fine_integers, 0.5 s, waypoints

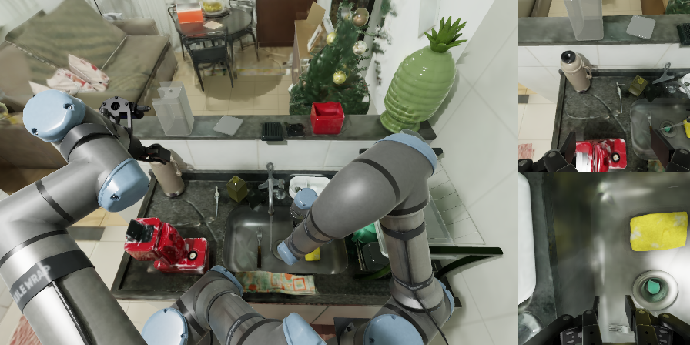R 475 -98 20, 22 3 -97, -97 2 -22, 34. L 372 340 548, 47 3 -88, 2 -100 -2, 87. Camera -51 22 1042, 62 4 -79, 3 -100 -3
47451,-9822,2046,-20674,21069,-2008,3432,37218,34008,54802,-30243,-285,-7599,8735

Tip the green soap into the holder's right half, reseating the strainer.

43696,-5029,-12628,-20814,20883,-2706,3422,37219,34008,54808,-30242,-284,-7600,8739
